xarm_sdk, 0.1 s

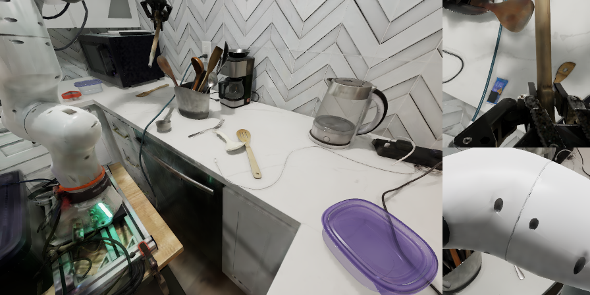R 509 344 387, 0 22 -97, -74 66 15, 21. Camera 42 -592 411, 55 60 -58, 73 -68 0
arm.set_servo_cartesian([509.5, 343.7, 386.7, 171.3, 9.6, -133.1])
arm.set_gripper_position(215)

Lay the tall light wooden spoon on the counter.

arm.set_servo_cartesian([489.6, 366.8, 327.6, 174.7, -5.5, -138.5])
arm.set_gripper_position(0)
